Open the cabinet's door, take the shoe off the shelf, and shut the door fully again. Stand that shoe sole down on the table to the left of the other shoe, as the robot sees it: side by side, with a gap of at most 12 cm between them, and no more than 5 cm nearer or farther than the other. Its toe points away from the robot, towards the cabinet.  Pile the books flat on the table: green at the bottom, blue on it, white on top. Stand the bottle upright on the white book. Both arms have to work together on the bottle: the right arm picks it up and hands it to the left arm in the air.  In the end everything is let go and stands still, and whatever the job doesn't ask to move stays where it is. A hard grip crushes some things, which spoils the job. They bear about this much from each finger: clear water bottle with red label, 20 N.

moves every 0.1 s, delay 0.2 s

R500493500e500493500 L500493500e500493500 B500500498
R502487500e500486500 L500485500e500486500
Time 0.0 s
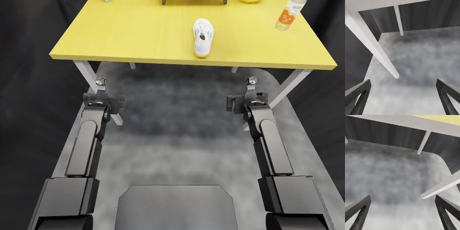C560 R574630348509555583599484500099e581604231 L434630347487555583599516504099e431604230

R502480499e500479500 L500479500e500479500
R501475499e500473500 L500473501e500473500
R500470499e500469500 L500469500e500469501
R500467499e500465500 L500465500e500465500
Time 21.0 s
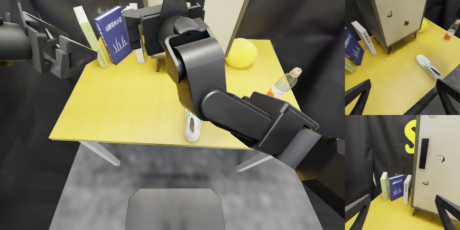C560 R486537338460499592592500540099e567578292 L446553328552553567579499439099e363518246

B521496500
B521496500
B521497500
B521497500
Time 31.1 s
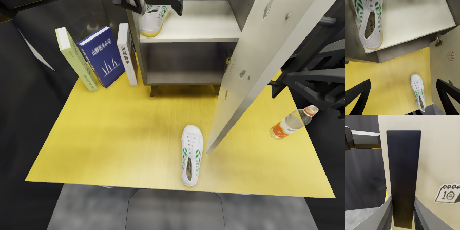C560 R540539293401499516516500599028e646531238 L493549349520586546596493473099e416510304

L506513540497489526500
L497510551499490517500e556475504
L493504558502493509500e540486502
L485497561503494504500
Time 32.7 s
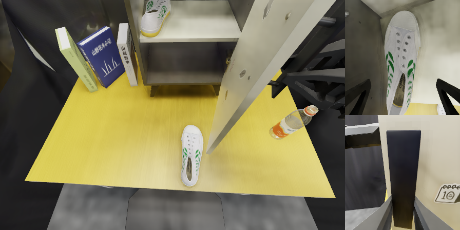C560 R540539293401499516516500599028e646531238 L491557397477589540595530490099e464500313

L500510501499501501500
L499520503
L497528504
L495530504
L493522506499498501500
L494517506
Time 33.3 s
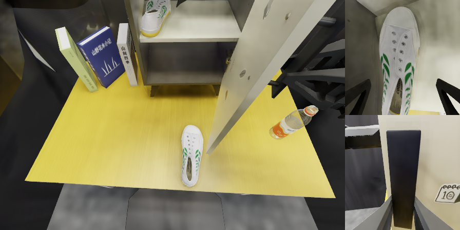C560 R540539293401499516516500599028e646531238 L491564398477589540595530488099e465504313

L494515507
L494517506
L492517506
L493517505
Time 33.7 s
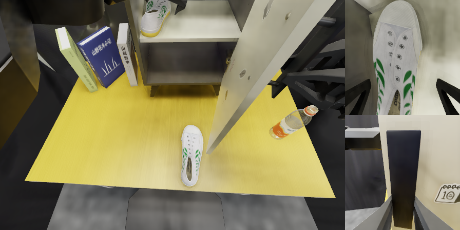C560 R540539293401499516516500599028e646531238 L490570400476589539594531488099e468509314

L495510504
L496505501
L502501501
L508501500
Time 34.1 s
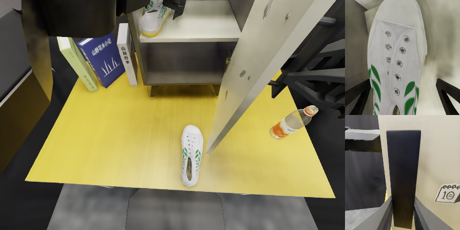C560 R540539293401499516516500599028e646531238 L488575402476589539595531489099e472513314

L507502500500500500460
L503504499499500500460
L504506497498501500460
L507507496498501499460
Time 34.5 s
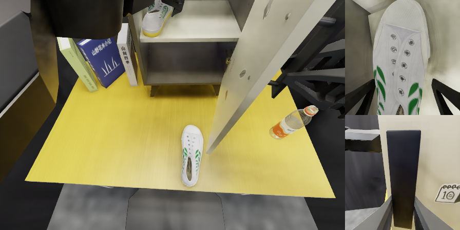C560 R540539293401499516516500599028e646531238 L488574403474588540594532491079e474513313

L508507496498501499460
L508507495498502499460
L509500494
L509492493
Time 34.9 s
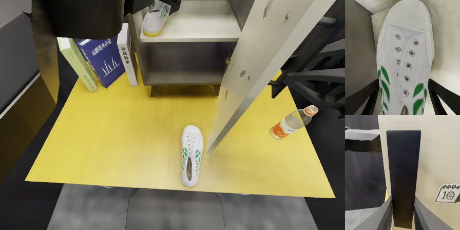C560 R540539293401499516516500599028e646531238 L488573404474588540594532491073e474513313

L509486493
L508481495
L505485497
L501486501
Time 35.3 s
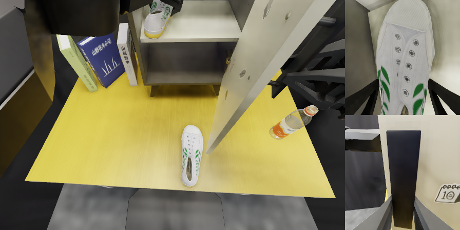C560 R540539293401499516516500599028e646531238 L490573401474589538594532489073e473512313

L498486503
L498486504
L497486504
L496486504
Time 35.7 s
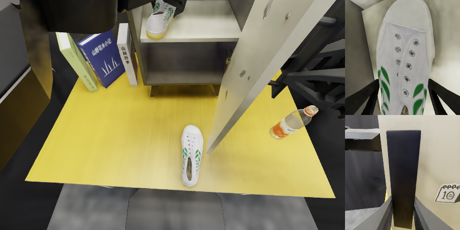C560 R540539293401499516516500599028e646531238 L492573400475589537594532487073e472511313

L497487504
L496491503
L496495502
L498498501
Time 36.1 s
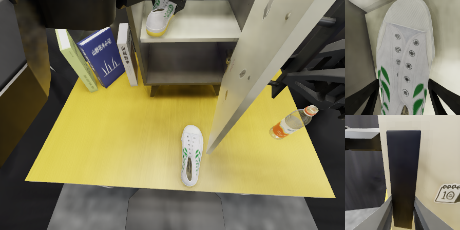C560 R540539293401499516516500599028e646531238 L492571400475589538594532487073e472510313

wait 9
L499498501
L499499501
L499498500
L500499500
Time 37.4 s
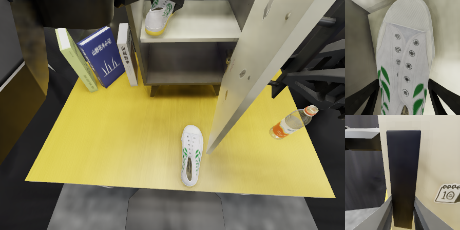C560 R540539293401499516516500599028e646531238 L491570401475589538594531488073e471509313

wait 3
L501497486
L501495472
L504493452500509501490
L505494439501513502490
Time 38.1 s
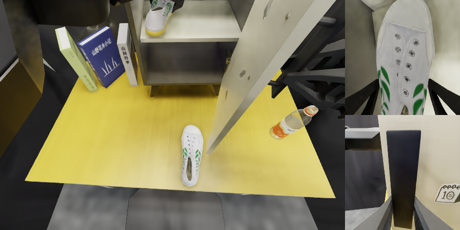C560 R540539293401499516516500599028e646531238 L490569398474589538595532492073e468507313

L509499426502525505490
L509501417504534508490
L503504409506538509490
L498508403507540509490e443484485
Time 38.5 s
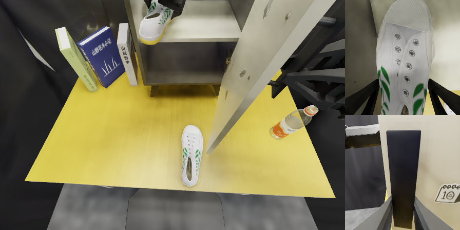C560 R540539293401499516516500599028e646531238 L490566381478587545592534480073e449499312

L496520401507536506490e451499488
L495532400506531503490
L493549408504520498490
L491563419501511494490
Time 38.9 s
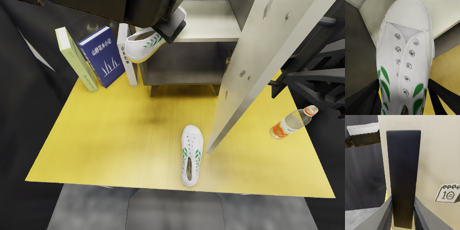C560 R540539293401499516516500599028e646531238 L490566357490577563576546455073e433497309

L490576433497502491490e490582507
L488573445498496489490e489592499
L487570453499492487490
L486569453499492488490
